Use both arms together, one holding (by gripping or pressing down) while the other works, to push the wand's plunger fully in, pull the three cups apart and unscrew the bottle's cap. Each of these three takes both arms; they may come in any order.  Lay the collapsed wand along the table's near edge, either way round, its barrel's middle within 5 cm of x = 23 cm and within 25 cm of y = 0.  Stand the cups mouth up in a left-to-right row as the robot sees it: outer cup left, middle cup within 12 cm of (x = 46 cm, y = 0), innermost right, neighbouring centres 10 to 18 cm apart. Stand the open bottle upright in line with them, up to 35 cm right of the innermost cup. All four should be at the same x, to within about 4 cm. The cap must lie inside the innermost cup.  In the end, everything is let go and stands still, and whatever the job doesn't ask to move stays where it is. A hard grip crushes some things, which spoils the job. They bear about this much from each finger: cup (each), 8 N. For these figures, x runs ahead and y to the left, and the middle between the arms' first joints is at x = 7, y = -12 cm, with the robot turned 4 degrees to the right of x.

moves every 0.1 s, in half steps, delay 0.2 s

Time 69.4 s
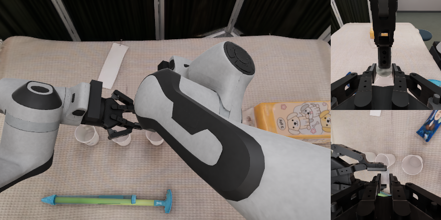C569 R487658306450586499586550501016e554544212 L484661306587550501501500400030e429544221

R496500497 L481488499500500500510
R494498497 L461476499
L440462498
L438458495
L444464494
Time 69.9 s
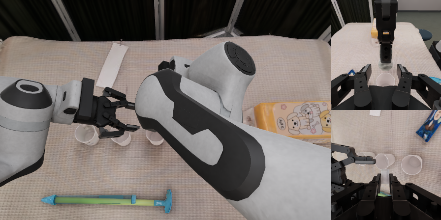C569 R488658306450586499586550501016e554544212 L476657306587550502502500400049e427544218

R501508502501500493490 L445466495
R503514501500500487490 L442464497
R503518501500500484490 L444464498
R505526502501500477490 L470478498
R511536503502502470490 L496494497
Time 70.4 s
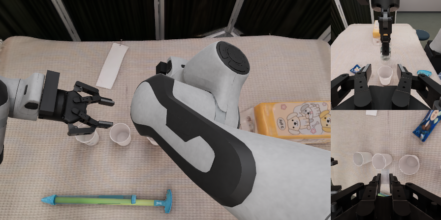C569 R488661306456590499590544502016e552544213 L461648306587550502502500400049e424545211

R508542502501502463490 L508502498
R508540502502500465490 L504500503
R512538505502500465490
R511538503500502466490
R506540503500502475490
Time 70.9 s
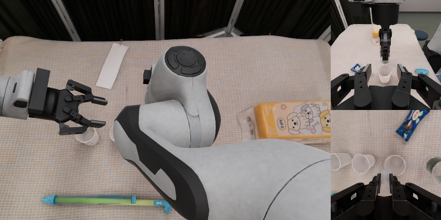C569 R491670305485599500599515502016e548545219 L460647305587550501502500400049e424545209

R503536505501500488490
R504530503
R503524501501500497490
R498520501
R498518501500500496490
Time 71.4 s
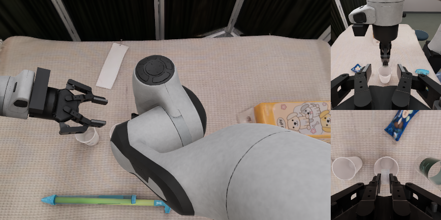C569 R492679306497600500600503501016e545547225 L460647305587550502502500400049e424545209

R499516503
R499514503
R498514501501500497490
R500514500
R498510501
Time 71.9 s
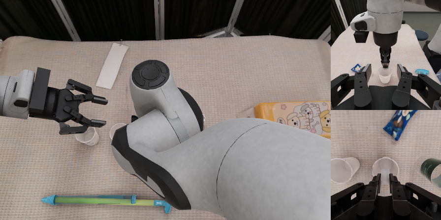C569 R492683306499600500600501501016e543548228 L461647305587550502502500400049e424545209

R499504503
R499500503
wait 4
R500512500
R498522501
R499534503
